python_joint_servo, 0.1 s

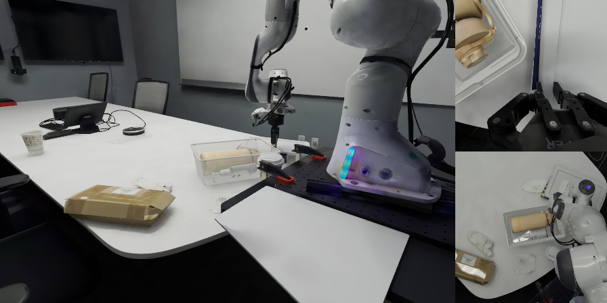R joints -21 46 -15 -117 31 160 92, 427 -354 63, 0 1 -100, 43 -90 -1, 26. Camera -113 623 431, 61 -72 -33, -76 -64 0
arm.servo_j([-0.374, 0.806, -0.262, -2.044, 0.542, 2.799, 1.606])
arm.gripper.move(0.026)

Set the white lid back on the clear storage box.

arm.servo_j([-0.366, 0.785, -0.272, -2.059, 0.539, 2.791, 1.604])
arm.gripper.move(0.000)
